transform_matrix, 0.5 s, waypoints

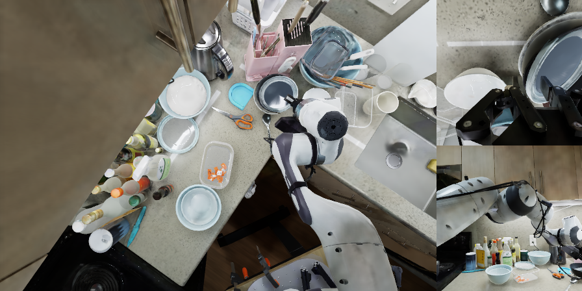R 779 -376 103, 33 -28 -90, 83 54 14, 34. Camera 718 3 861, 5 -3 -100, -44 -90 0
matrix: -0.445 0.832 0.332 0.779 0.797 0.537 -0.277 -0.376 -0.408 0.142 -0.902 0.103; gripper: 0.034

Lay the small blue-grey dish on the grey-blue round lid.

matrix: -0.441 0.829 0.345 0.783 0.793 0.540 -0.283 -0.379 -0.421 0.149 -0.895 0.102
